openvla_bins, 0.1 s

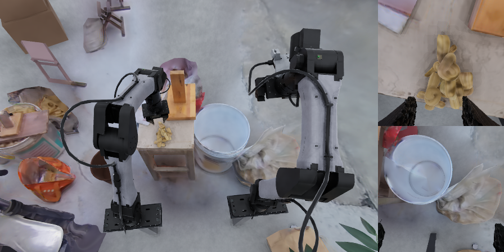R 265 -106 672, -2 8 100, 100 -9 2, 94. L -131 -21 894, 1 55 83, 98 -19 11, 43. Camera 834, -2 -53 -85

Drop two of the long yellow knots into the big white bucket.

128 128 128 128 128 128 255 128 128 128 128 127 129 117
